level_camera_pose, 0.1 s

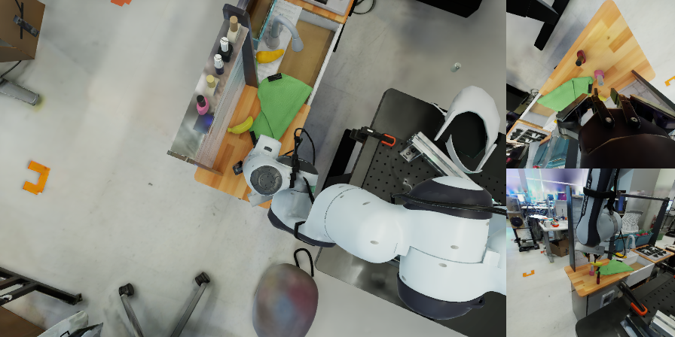R -2 1141 93, -9 97 23, -92 0 -39, 32. Camera 1259, 0 100 5, 100 0 0
R500785273491597523408500461032

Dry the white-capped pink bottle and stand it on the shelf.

R499789273491597522408500461046
